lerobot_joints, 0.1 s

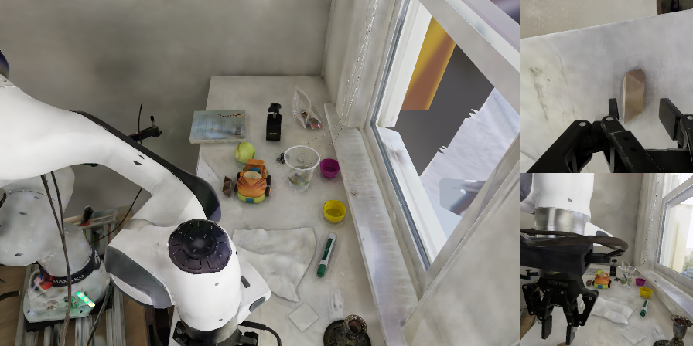R joints -16 -12 -34 -133 -9 124 -107, 300 -378 65, -2 -2 -100, -89 46 1, 45. Camera 300 -603 742, 22 67 -71, 95 -32 0
{"j1.pos": -15.8, "j2.pos": -12.1, "j3.pos": -34.2, "j4.pos": -133.4, "j5.pos": -8.8, "j6.pos": 123.8, "j7.pos": -106.7, "grip.pos": 51}

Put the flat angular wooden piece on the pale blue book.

{"j1.pos": -15.9, "j2.pos": -12.7, "j3.pos": -34.3, "j4.pos": -133.2, "j5.pos": -7.2, "j6.pos": 122.8, "j7.pos": -109.0, "grip.pos": 51}
